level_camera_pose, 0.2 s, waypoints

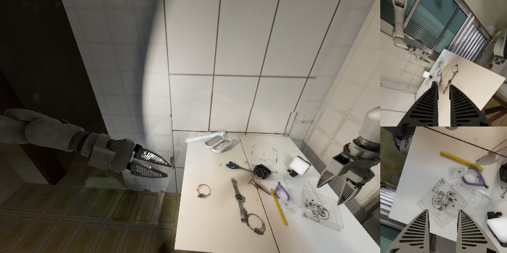R 546 536 361, 1 100 -1, -28 1 96, 68. L -78 384 342, 90 44 0, -38 77 -51, 26. Base. Camera 648, 0 54 84, 100 -1 0
R636634340501600499472501596068 L480596335590544500462577449026 B500500500

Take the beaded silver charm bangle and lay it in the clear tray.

R636627343501600500472500596068 L480596335590544500462577449028
